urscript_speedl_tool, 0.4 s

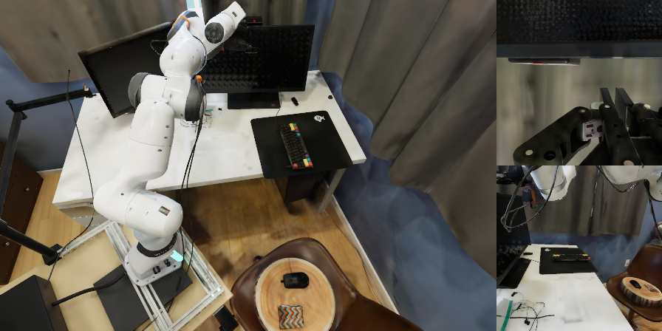R -57 572 1238, 19 27 94, -98 3 19, 11. Camera 1039, 0 81 58, 100 0 0

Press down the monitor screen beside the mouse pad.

speedl(in_tool([0.011, -0.032, -0.165, -0.02, 0.40, 0.01]), a=5)
rq_move(49)
